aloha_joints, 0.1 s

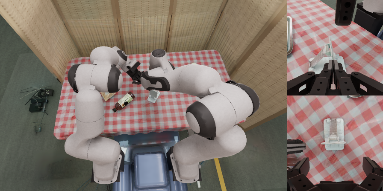R joints 17 -5 6 -143 1 139 8, 429 -65 188, 1 0 -100, -51 -86 -1, 85. L joints -11 33 3 -107 -49 99 98, 485 4 127, -49 -67 -56, -82 57 4, 2. Camera -136 11 1120, 47 0 -88, -1 -100 0
[-0.199, 0.578, 0.059, -1.863, -0.860, 1.728, 1.710, 0.02, 0.301, -0.079, 0.104, -2.489, 0.012, 2.424, 0.146, 1.00]

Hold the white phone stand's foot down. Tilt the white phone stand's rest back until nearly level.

[-0.171, 0.688, 0.031, -1.747, -0.884, 1.660, 1.739, 0.02, 0.303, -0.046, 0.109, -2.473, -0.013, 2.437, 0.136, 1.00]
